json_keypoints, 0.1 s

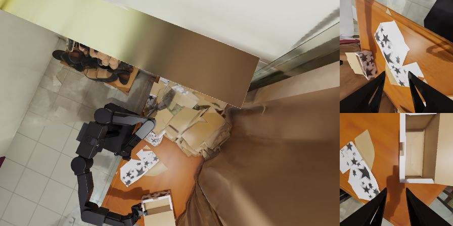R 549 -403 220, 20 21 -96, 57 -82 -7, 41. L 277 -87 149, 28 -54 -79, -38 69 -61, 51. Camera 500 344 1629, -3 7 -100, 92 39 0
{"right": {"points": [524.7, -429.1, 334.3, 531.6, -378.3, 221.6, 566.1, -428.3, 217.6]}, "left": {"points": [242.6, -21.9, 244.2, 263.3, -62.4, 127.7, 290.1, -111.4, 170.8]}}

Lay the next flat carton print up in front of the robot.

{"right": {"points": [525.2, -426.9, 334.0, 531.5, -375.5, 221.4, 566.9, -426.6, 217.3]}, "left": {"points": [240.4, -18.3, 248.1, 261.6, -59.4, 131.7, 288.1, -109.1, 176.2]}}
